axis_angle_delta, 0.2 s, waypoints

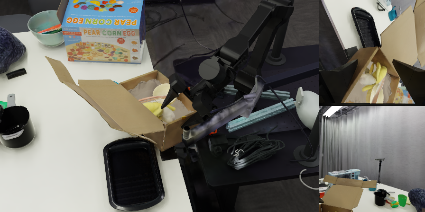R 286 159 132, 77 15 -61, 63 -29 72, 86. Camera 461 989 1032, -11 -69 -71, -99 16 0

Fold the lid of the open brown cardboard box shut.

position: 0.1 -1.4 -0.1; rotation: -0.03 0.00 -1.00 2.0
